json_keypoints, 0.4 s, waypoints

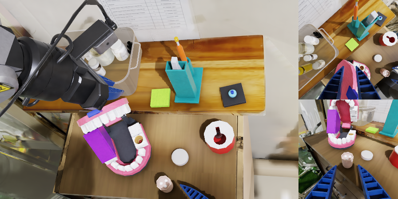R 277 -21 -3, 68 67 -30, 70 -71 0, 47. L 450 90 150, 31 -25 -92, -64 -77 0, 26. Camera 151 -195 717, 42 31 -85, 14 -95 -28
{"right": {"points": [195.5, -101.3, 33.0, 253.7, 2.6, -3.4, 300.4, -44.9, -3.6]}, "left": {"points": [413.2, 120.7, 260.4, 435.5, 72.5, 150.4, 464.8, 107.9, 150.4]}}

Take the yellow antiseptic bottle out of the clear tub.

{"right": {"points": [195.4, -101.2, 33.0, 253.6, 2.9, -3.4, 300.6, -45.2, -3.6]}, "left": {"points": [473.8, 255.0, 279.7, 498.8, 212.3, 168.0, 523.3, 250.8, 168.1]}}
